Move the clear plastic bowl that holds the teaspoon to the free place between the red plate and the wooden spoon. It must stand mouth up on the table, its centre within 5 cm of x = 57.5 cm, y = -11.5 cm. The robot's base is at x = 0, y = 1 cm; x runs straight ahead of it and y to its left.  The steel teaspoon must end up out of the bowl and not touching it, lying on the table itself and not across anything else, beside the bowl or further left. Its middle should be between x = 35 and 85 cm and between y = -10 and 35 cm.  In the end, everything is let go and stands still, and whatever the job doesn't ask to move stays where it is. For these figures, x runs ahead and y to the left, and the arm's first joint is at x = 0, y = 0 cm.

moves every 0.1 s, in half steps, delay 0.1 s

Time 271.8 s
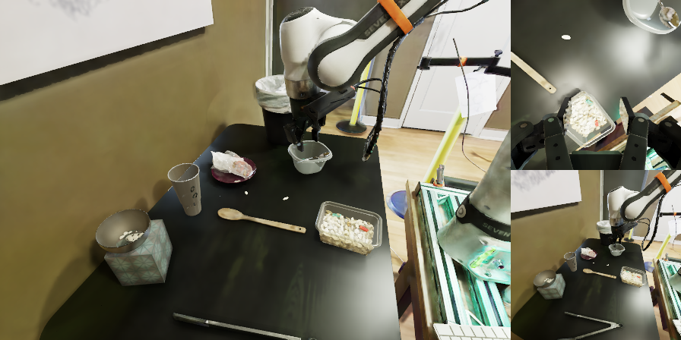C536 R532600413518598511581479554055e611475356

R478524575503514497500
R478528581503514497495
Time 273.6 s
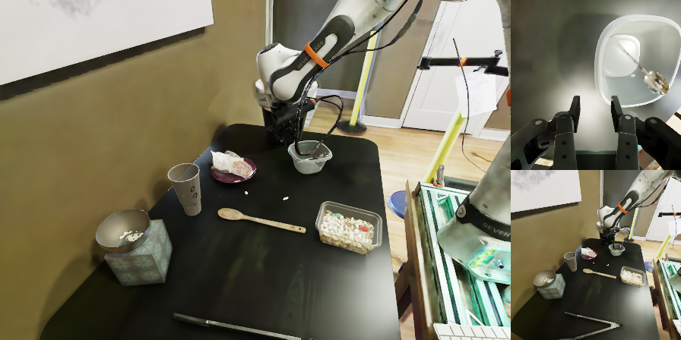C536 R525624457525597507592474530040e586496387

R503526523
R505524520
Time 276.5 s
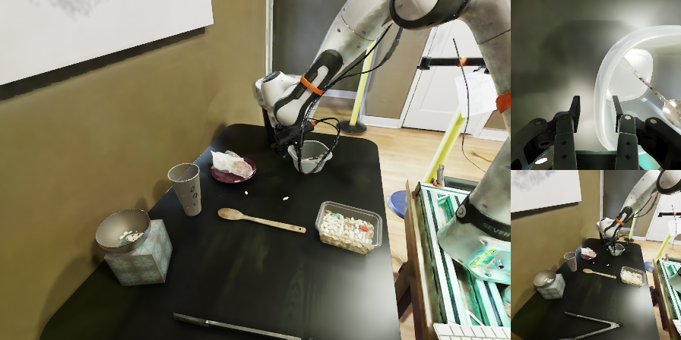C536 R530645462526596508592473528040e581507394

R504504501
R502500500500502500460
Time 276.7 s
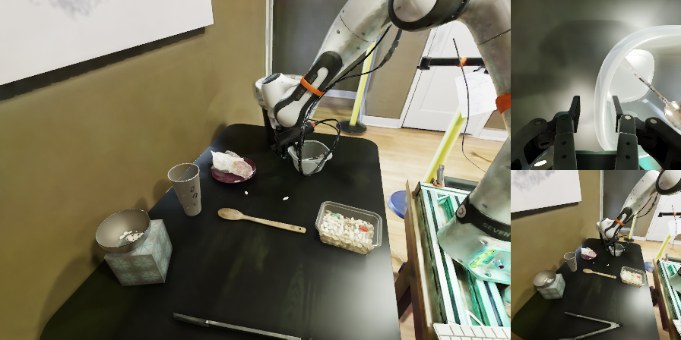C536 R530645462526596508592473528040e581507395

R504500499500502500460
R502500499500500500462
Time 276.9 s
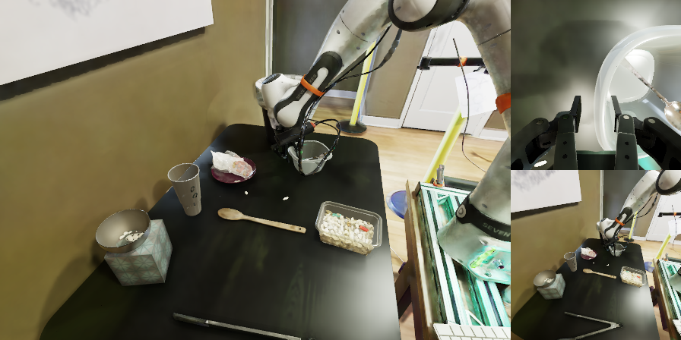C536 R530645462526596508592473528027e581507395

R502500499500500500473
R502500499500500500483
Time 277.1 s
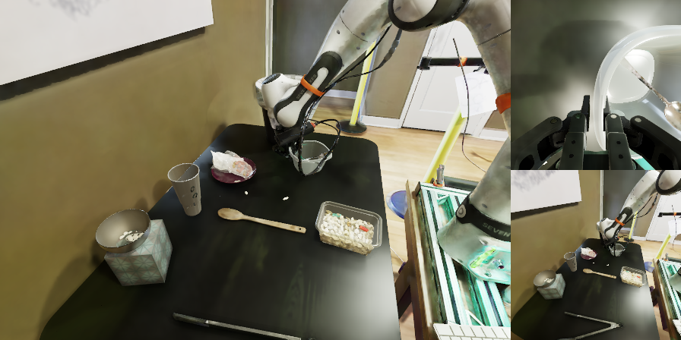C536 R530645462526596508592473528007e581507395

R502500499500500500493
hold
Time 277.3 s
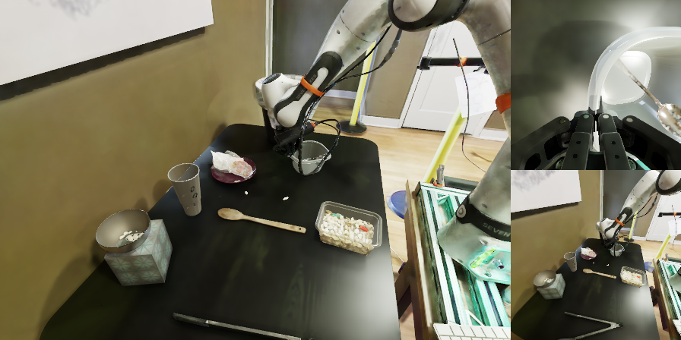C536 R530645462526596508592473528004e581507395

hold
hold
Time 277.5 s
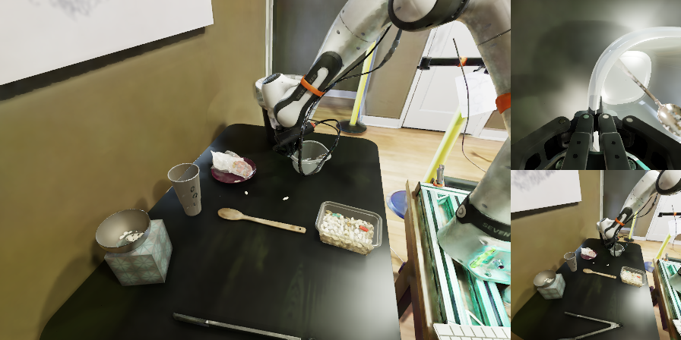C536 R530645462526596508592473528004e581507395

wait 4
R502496499
R502490499
R502480499
R502472499
R502456499
R503440497
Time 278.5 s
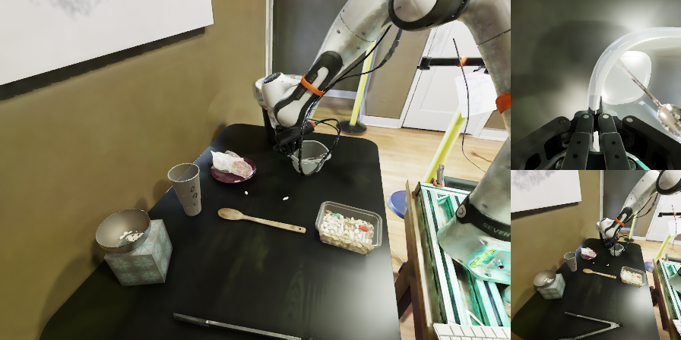C536 R529644463526596508592473527004e582506394

R506428493
R509422490
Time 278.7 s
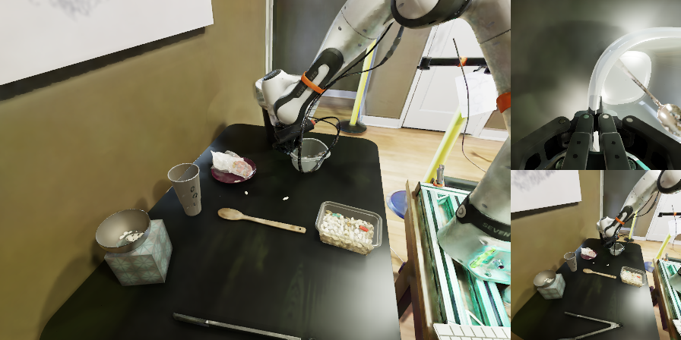C536 R529640464525596510593474527004e583504393

R512438486
R510456484495500497496
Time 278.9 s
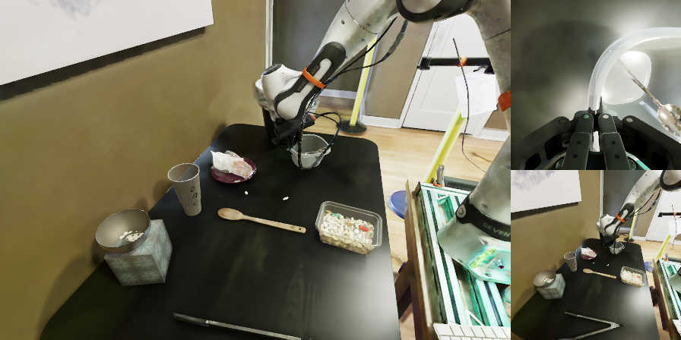C536 R529636464525596510593473526004e584502392

R509474482495498497496
R509484482493498496496
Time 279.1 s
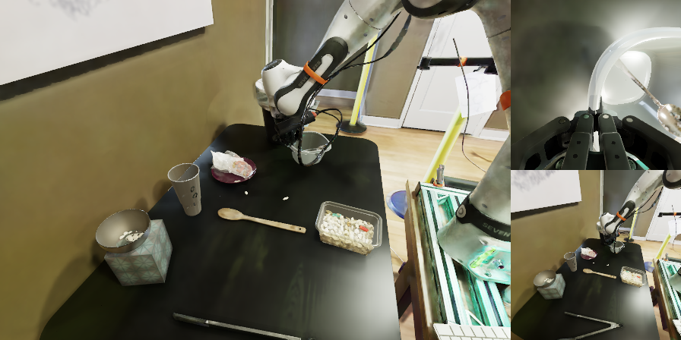C536 R529635464525596511593473526004e584502392

R506486483493498496496
R506486485493498496496
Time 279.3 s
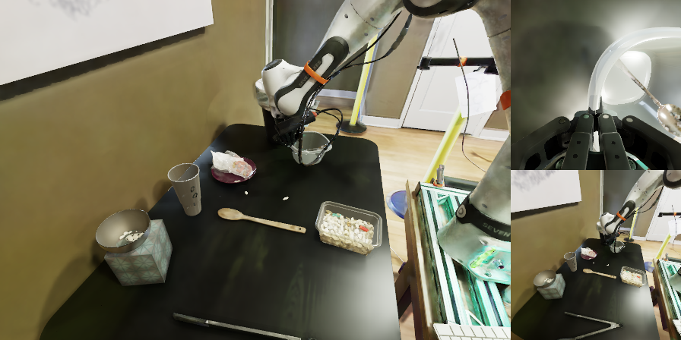C536 R530635463526596510592473526004e584501391

R503486486495498497496
R500488490
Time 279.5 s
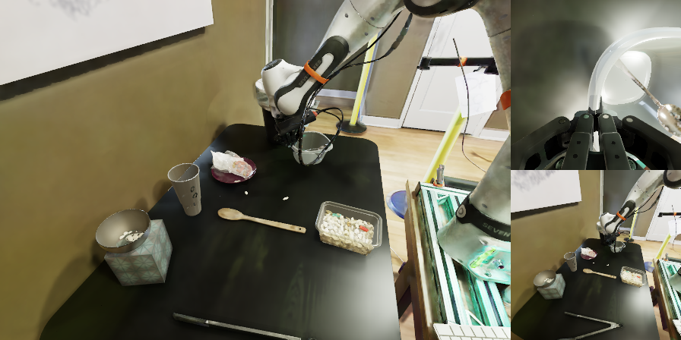C536 R530634463527596509592472527004e585501391

R498492493
R497498495
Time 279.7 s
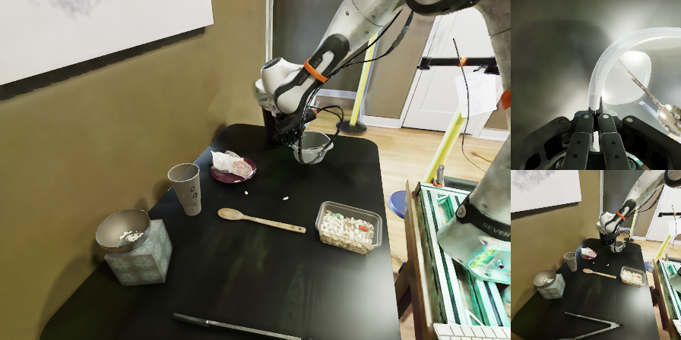C536 R530633462527596509592472528004e585500391

hold
hold
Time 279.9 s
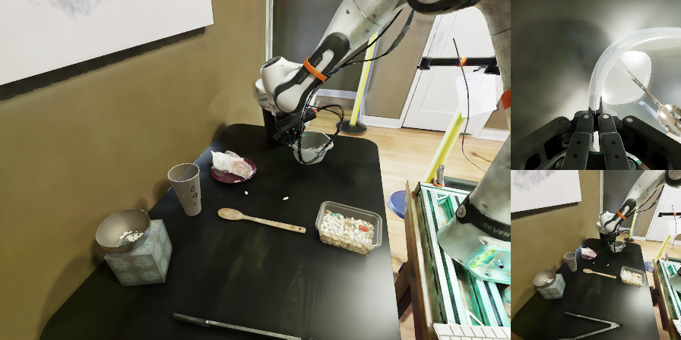C536 R530632462527596508592472528004e585500391

hold
hold
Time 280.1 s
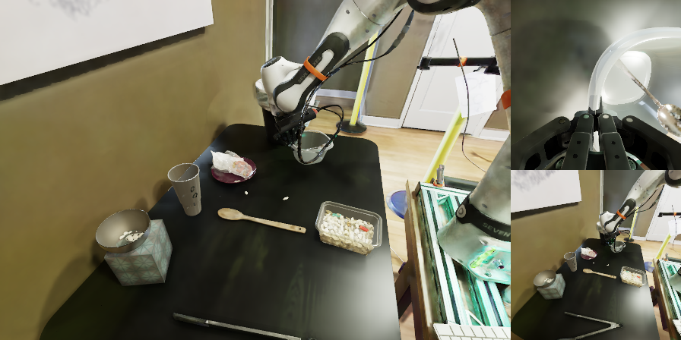C536 R530633461527596508592472528004e585500390

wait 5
R486504490
R472502479
R450502461
R432502449
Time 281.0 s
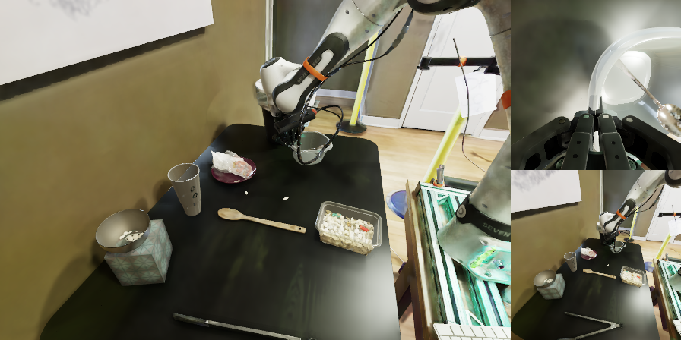C536 R527633458526596507592473530004e584500390

R434500451
R427500451
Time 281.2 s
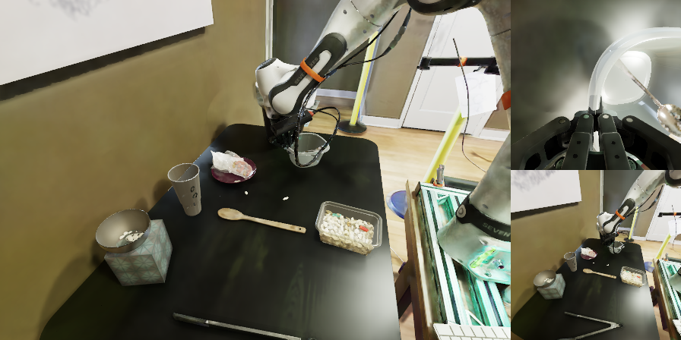C536 R523633454526596507591473530004e582501388

R425502453502506499496
R421502452502506500496
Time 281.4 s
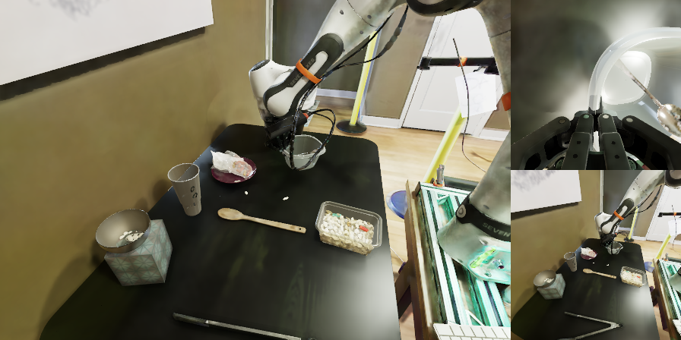C536 R518632450526596507591473531004e581501387

R440504467504506501496
R440504467504506499496
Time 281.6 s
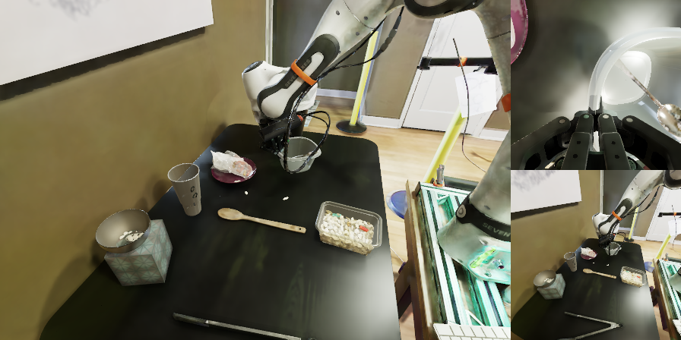C536 R512633445526596507591473531004e578502386

R437504464504508499496
R426502455502508499496
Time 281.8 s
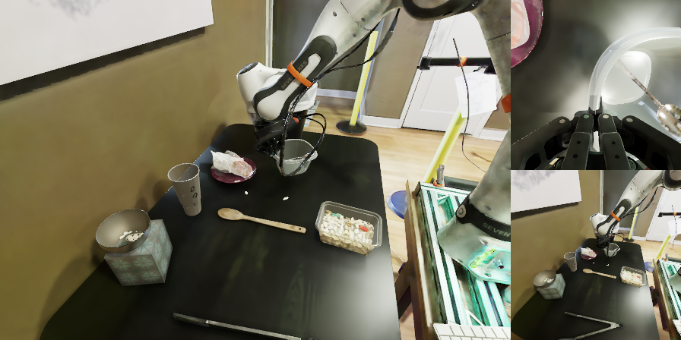C536 R508633442526596507591473530004e577503385

R438502466502506499496
R435504464502506499496
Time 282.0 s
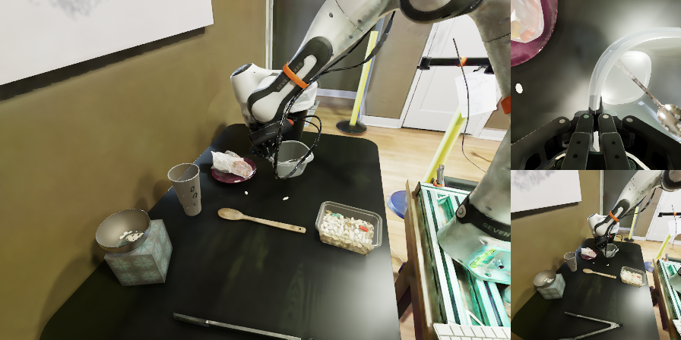C536 R504632439526596507591473531004e575504384

R431504463504506499496
R422504456504508499496
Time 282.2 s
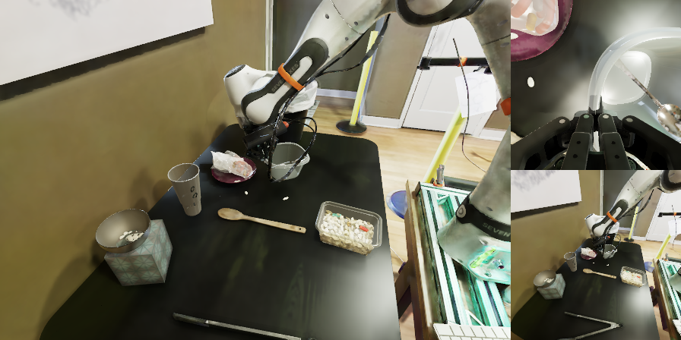C536 R499632434526596507591473531004e573505383

R438504466504508499496
R442520469504506499496
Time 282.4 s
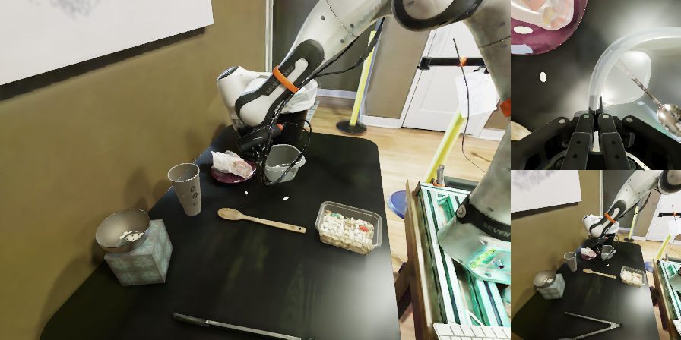C536 R496632431526596507591473531004e571507382

R448532475502506499496
R452538478502506499496
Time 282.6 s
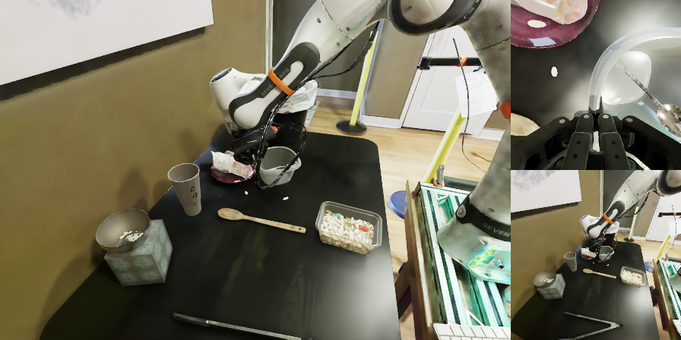C536 R492634428526596507591473531004e569509381

R460532486502508500496
R470534495504508501496
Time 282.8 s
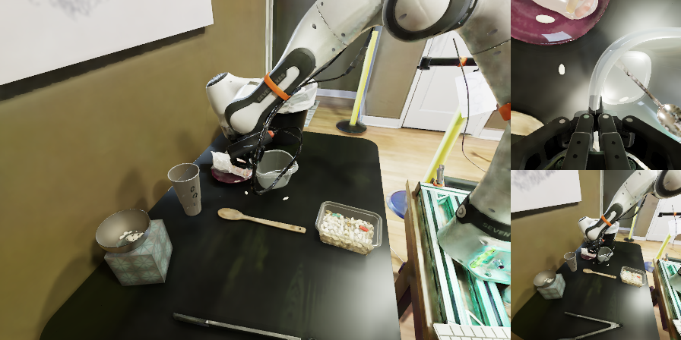C536 R490636426526596507591473531004e567511381

R479532503504508501496
R482532506504506501496
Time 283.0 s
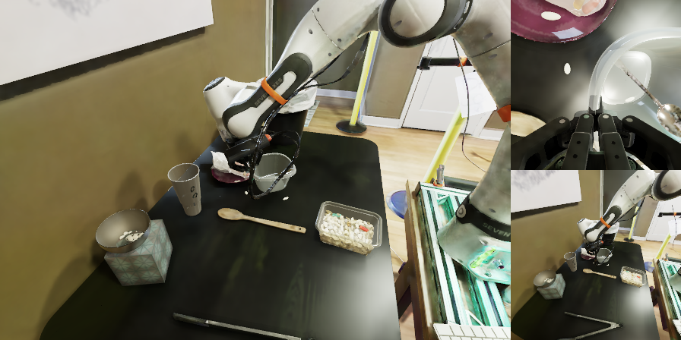C536 R489639426527596507591473530004e566513381

R484530506504506501496
R482528506504506501496
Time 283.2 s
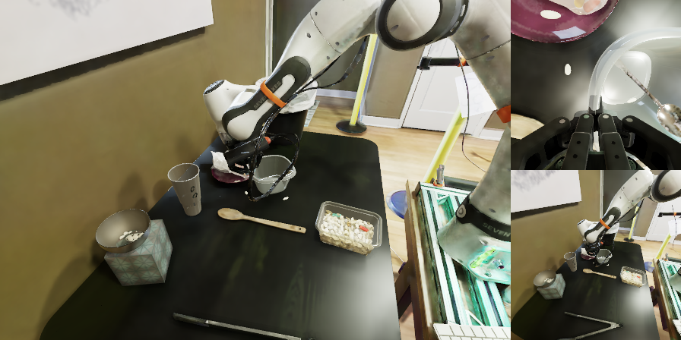C536 R489640426527596506591472530004e566514381

R482520506506506501496
R482520508506506501496
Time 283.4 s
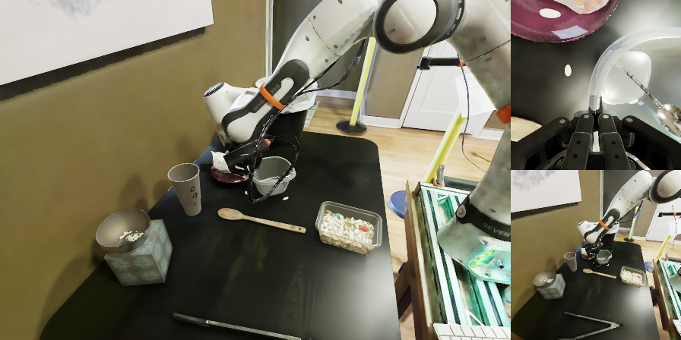C536 R489642425527596506591472530004e565515382

R484520508505506503496
R486522509505506503496
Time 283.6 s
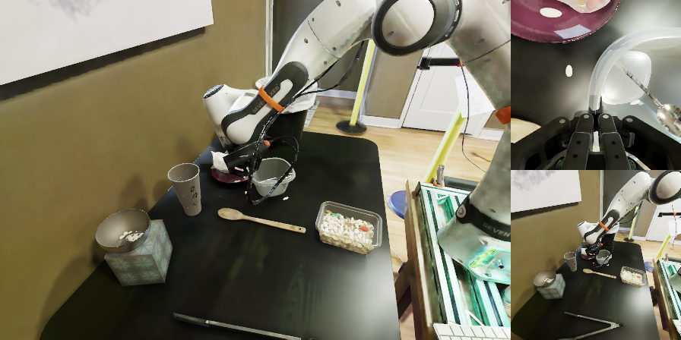C536 R489643425528596506591472530004e565516382

R486520509505506503496
R483516510507504504496
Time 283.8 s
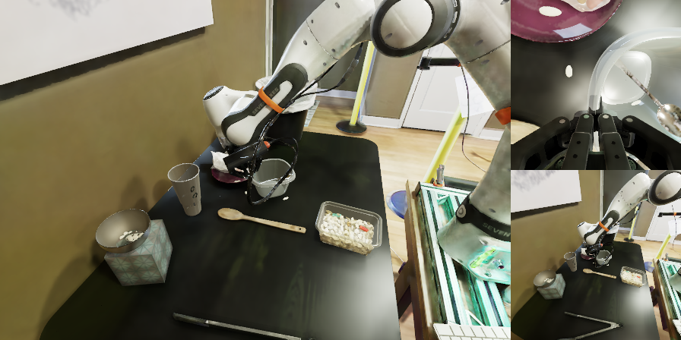C536 R489644425528596506591472530004e564516382

R483512512507504504496
R483510512507504504496
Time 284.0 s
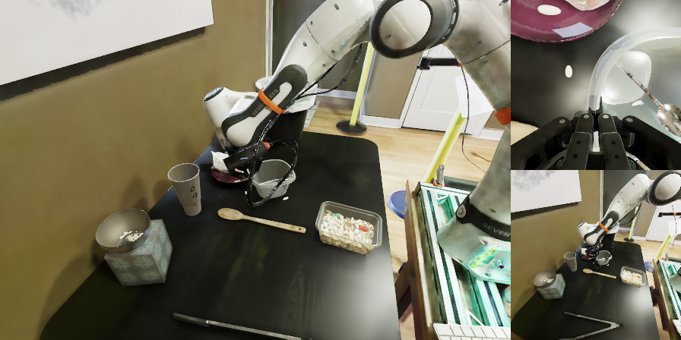C536 R489644425528596506591472530004e564517382

R483508512507504504496
R483508512507504504496
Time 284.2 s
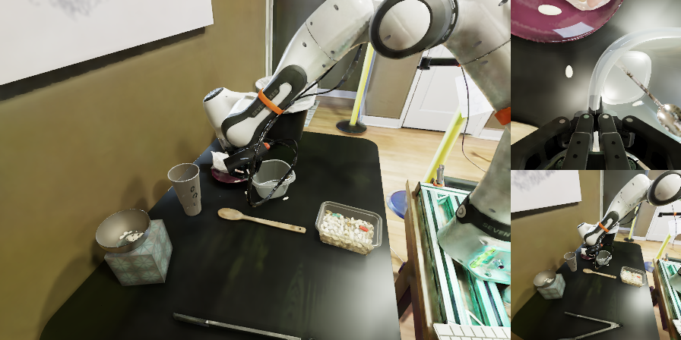C536 R489645425528596506591472530004e564517382

R487508511507504504496
R491506510506502501496
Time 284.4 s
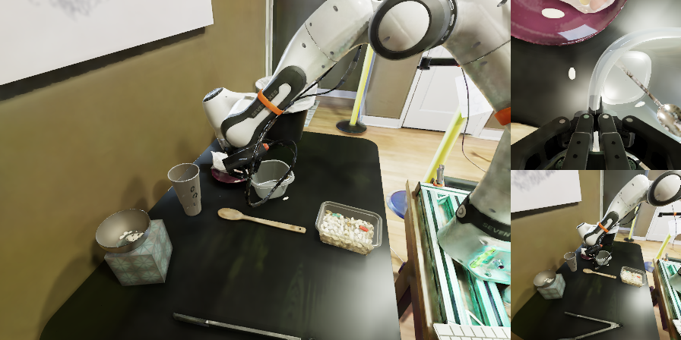C536 R487645425527596506592473528004e564517382

R496504507
R501500506
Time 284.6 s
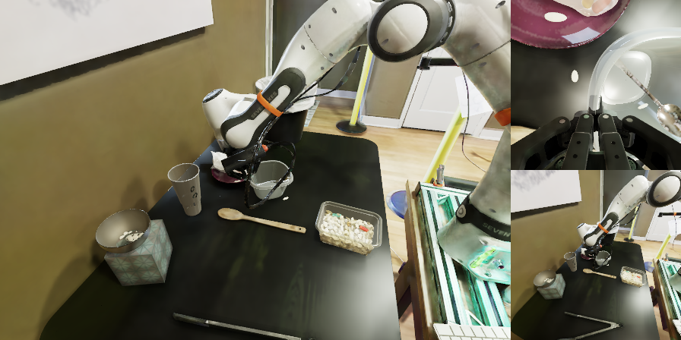C536 R487645426526596507592473527004e563518382

R501500504
R503500505
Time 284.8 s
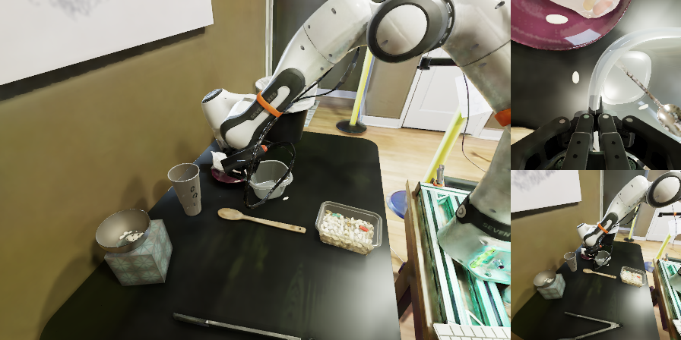C536 R487645426526596508592473527004e563518382

R503500503
hold
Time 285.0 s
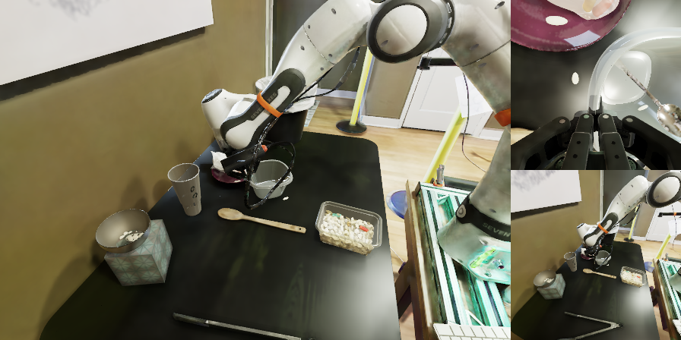C536 R487645426526596508592472527004e563518382

R502500500500500500532
R502500500500500500532
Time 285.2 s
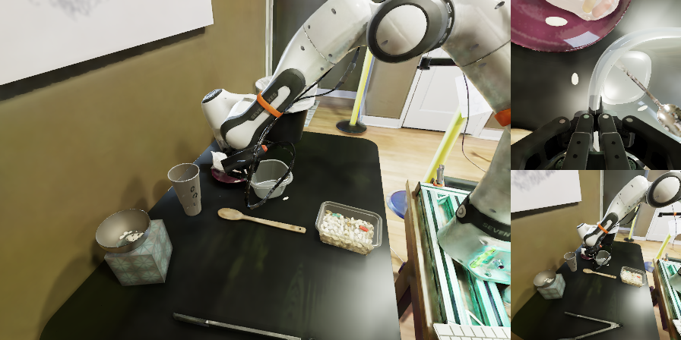C536 R487645427526596508592472528010e563518382

R502500499500500500530
R500500498498500500520
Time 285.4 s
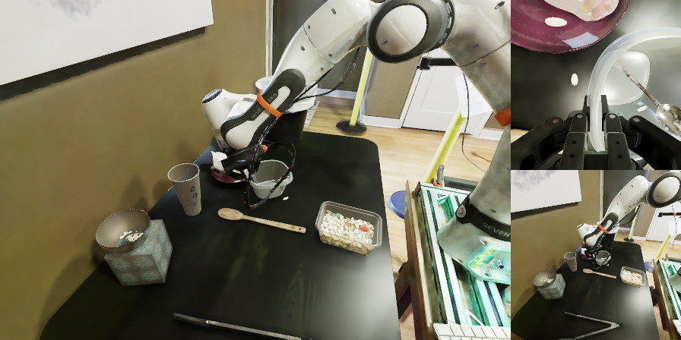C536 R487646427527596509592472528029e563518382

R500500498498500500510
hold
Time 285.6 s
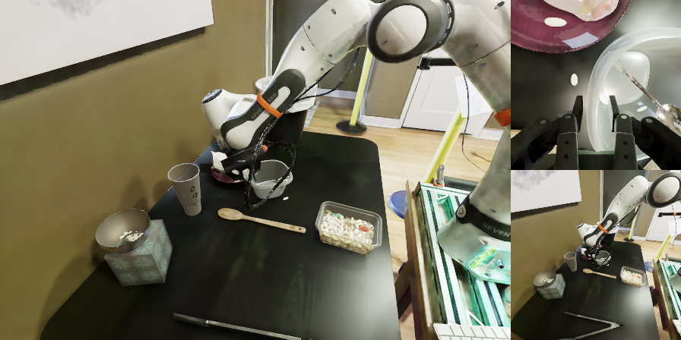C536 R487646427527596509592472528035e563518382

hold
hold
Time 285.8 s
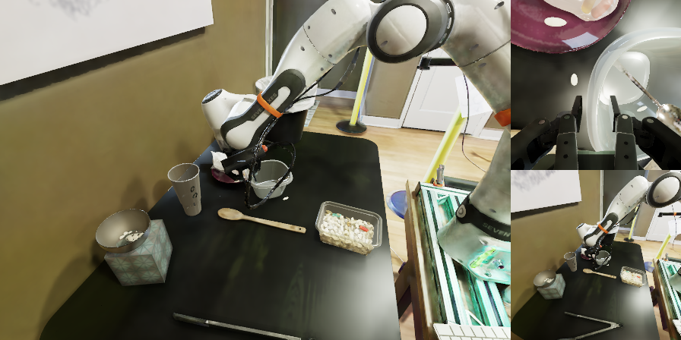C536 R486645427526596509592472527035e563518382

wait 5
R497482497
R491464494
R487430493496498499500
R484400488494494501500
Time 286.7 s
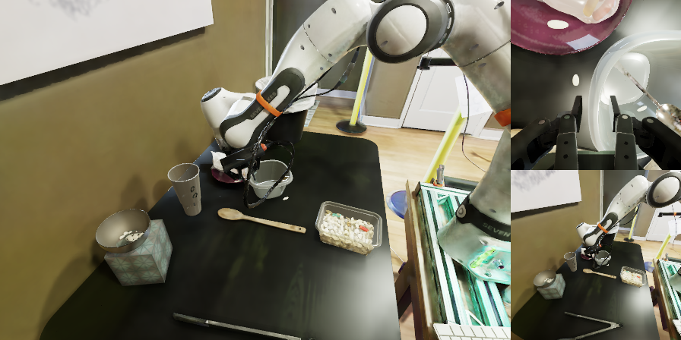C536 R485643427526596509592472527035e563518381

R502404492485480501500
R521422497477468501500
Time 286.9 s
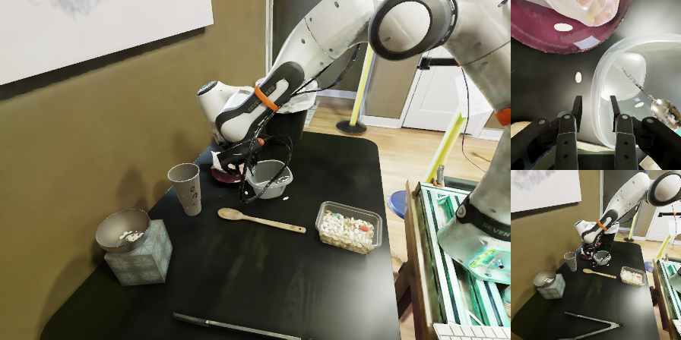C536 R483636427526596509591473530035e564516381

R543456502471460501500
R558482506467458502500
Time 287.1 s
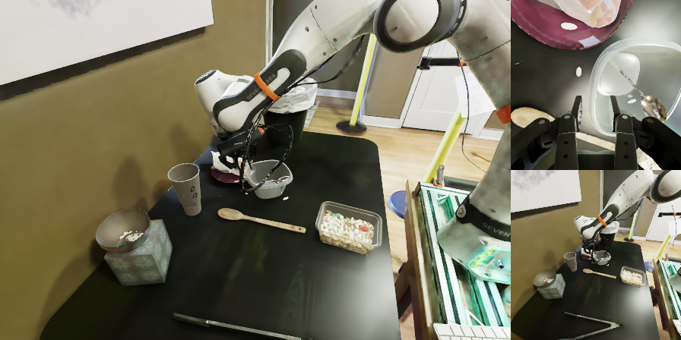C536 R484631428525597506588475540035e566513382

R565498503465456502500
R565502501465454502500
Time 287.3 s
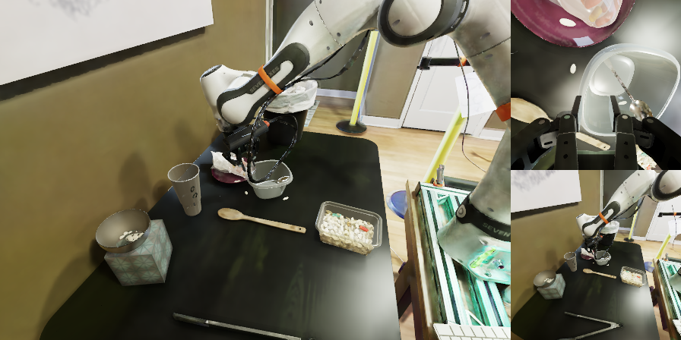C536 R488632431525597501583478551035e569512385

R562502499467454502500
R557500495468456503500
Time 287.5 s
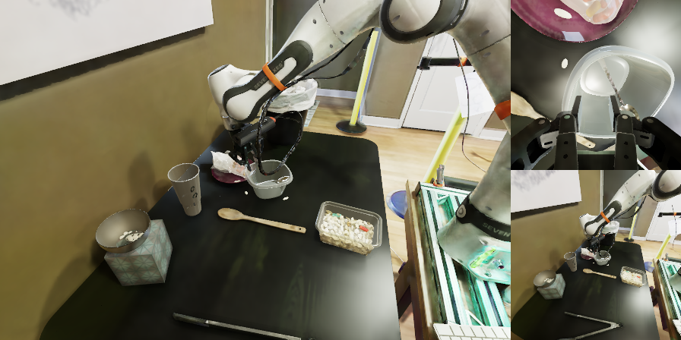C536 R492633432525597497577482562035e571512388

R544494488477468503500
R538492487479472503500
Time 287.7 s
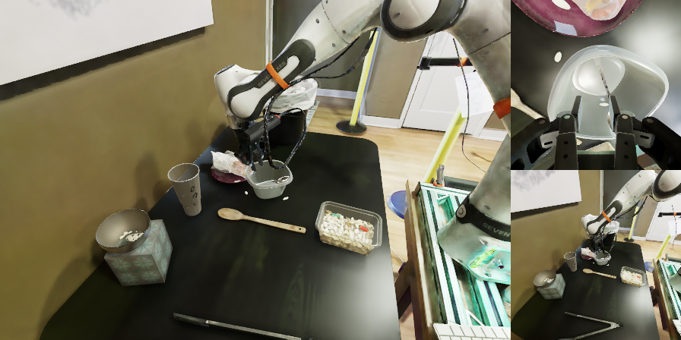C536 R496634434525597492570488571035e573512390

R535490484481474504500
R534490486481476502500
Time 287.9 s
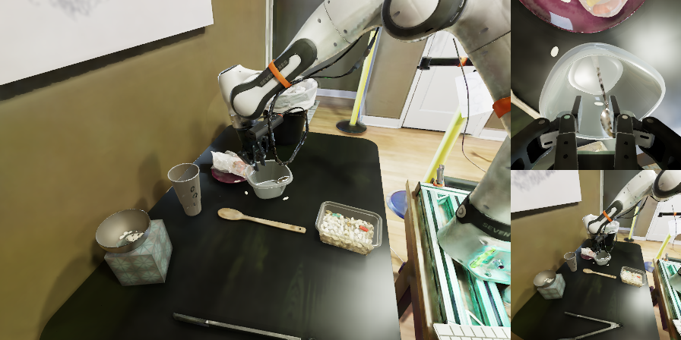C536 R497635434525596490565491575035e574512391

R534488488483478502500
R528488486485484501500
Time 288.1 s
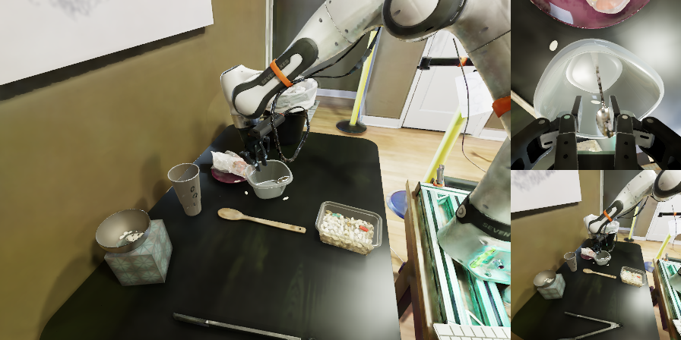C536 R499635434525596489561493579035e575512392

R526488486487486501500
R526490486485484501500
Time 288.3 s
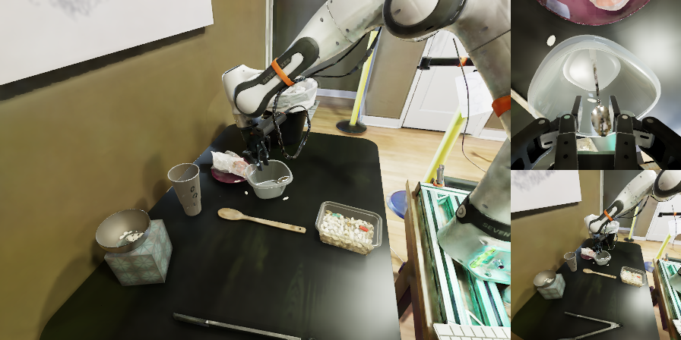C536 R500635435526596488559495581035e575512393

R528492488485482503500
R524492487487486501500
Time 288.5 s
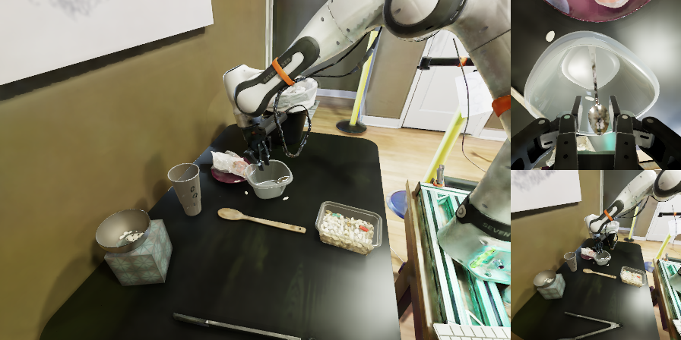C536 R501635435526596487556496583035e576512393

R517492488489492502500
R514490485492496500500
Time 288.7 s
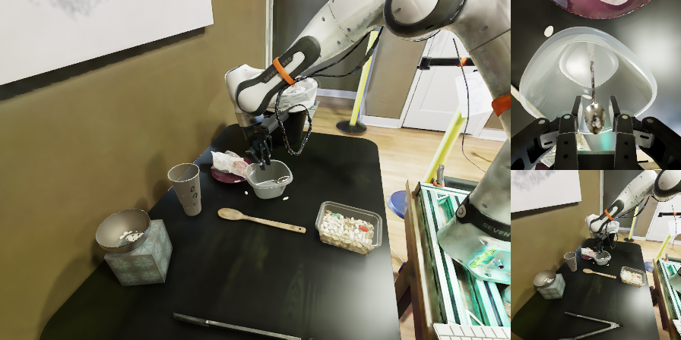C536 R502635435526595486554498584035e576512394

R508490483494496501500
R508492483496498501500
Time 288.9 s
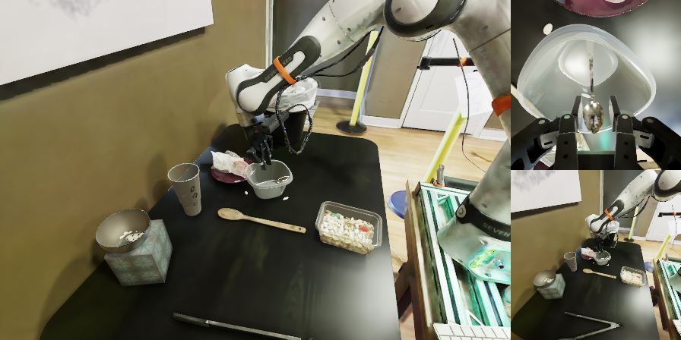C536 R502635435527595485554498584035e576512394

R508492485
R509492488
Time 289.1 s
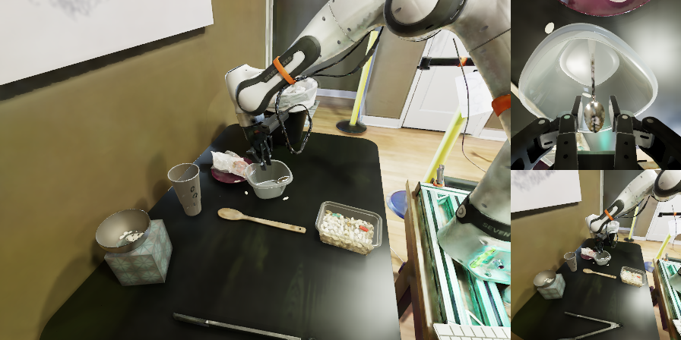C536 R502635434526595484554499584035e576512394

R508490492
R507492496
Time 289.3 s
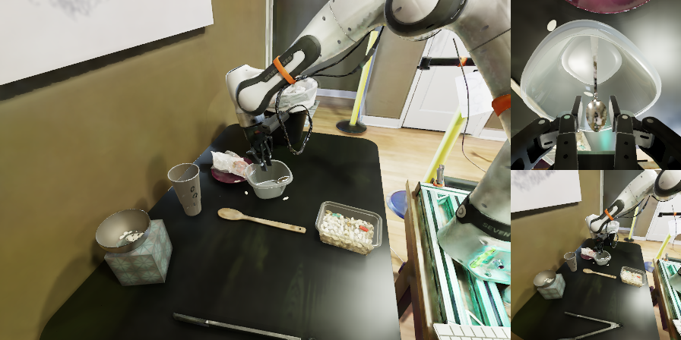C536 R503634433526595484553500585035e577511394

R505494497
hold
